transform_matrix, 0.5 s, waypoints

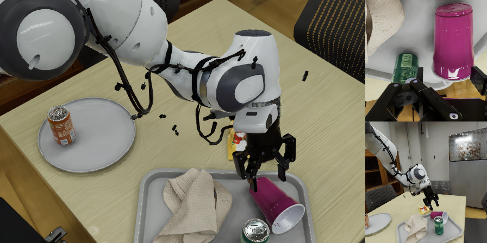R 591 -198 127, -19 -38 -90, 89 -46 0, 66. Camera 53 -414 977, 49 42 -76, 65 -76 0
matrix: 0.414 0.890 -0.191 0.591 0.804 -0.455 -0.382 -0.198 -0.427 0.005 -0.904 0.127; gripper: 0.066

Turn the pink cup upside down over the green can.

matrix: 0.320 0.921 -0.223 0.613 0.758 -0.390 -0.522 -0.206 -0.568 -0.002 -0.823 0.102
